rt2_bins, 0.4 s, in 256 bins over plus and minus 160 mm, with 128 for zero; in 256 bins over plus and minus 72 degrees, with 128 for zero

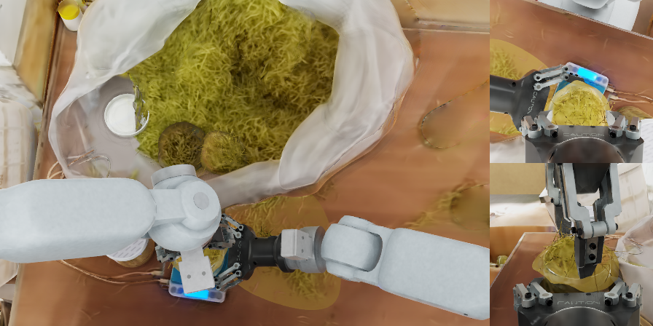R 314 85 84, -3 90 -43, 100 3 0, 85. L 309 71 132, 0 0 -100, -33 95 0, 79. Camera 133 -27 1250, 29 3 -96, 10 -100 0

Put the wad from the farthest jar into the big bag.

0 128 128 128 128 128 128 69 128 129 135 128 128 128 62
